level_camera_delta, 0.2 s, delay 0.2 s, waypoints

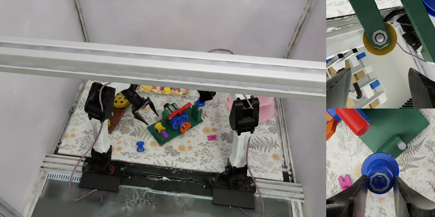R 184 1061 905, -59 80 8, 16 2 99, 27. L -60 1120 826, 63 70 -35, 75 -43 50, 60. Camera 1262, 0 78 62, 100 0 0

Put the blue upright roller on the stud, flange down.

R498510506503501501473 L500500499500500500501
